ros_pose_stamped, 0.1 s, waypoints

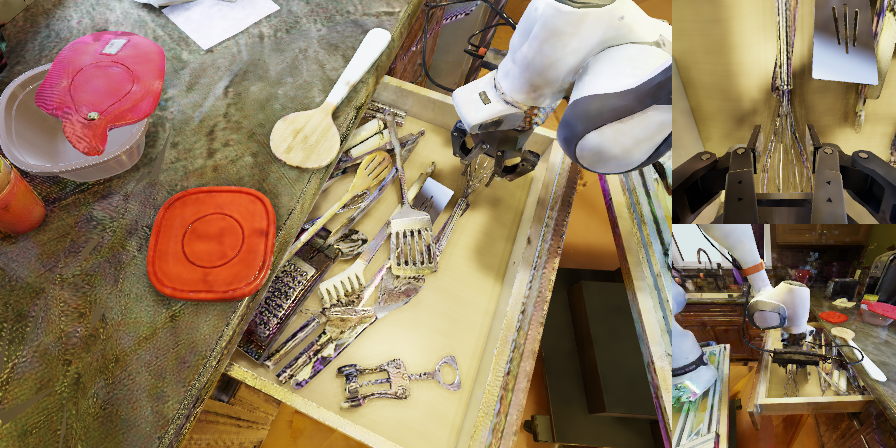R 373 -134 -106, 0 -1 -100, 89 -46 1, 40. Camera 593 288 514, 3 -45 -89, -100 -7 0
pose: {position: {x: 0.3734, y: -0.1341, z: -0.1064}, orientation: {x: 0.854, y: 0.520, z: 0.000, w: 0.004}}
gripper: {position: 0.0402}

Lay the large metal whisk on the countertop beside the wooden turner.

pose: {position: {x: 0.3774, y: -0.1338, z: -0.1284}, orientation: {x: 0.853, y: 0.522, z: 0.000, w: 0.000}}
gripper: {position: 0.0396}
